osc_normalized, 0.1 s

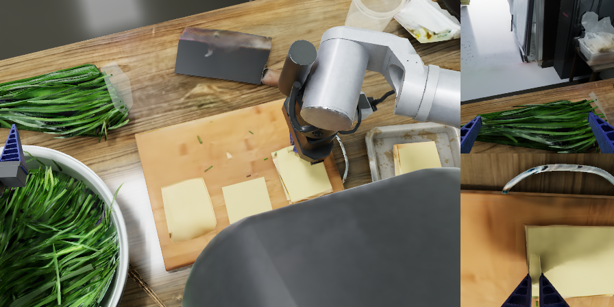R 330 -156 47, -1 0 -100, -100 -5 1, 9. L 432 321 228, 92 -25 -29, -24 -97 4, 103. Camera 128 26 900, 25 -7 -97, -27 -96 0

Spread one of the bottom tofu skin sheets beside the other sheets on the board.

[-0.046, -0.006, 0.099, 0.000, 0.000, 0.000, 0.92, 0.000, 0.000, 0.000, 0.000, 0.000, 0.000, -1.00]
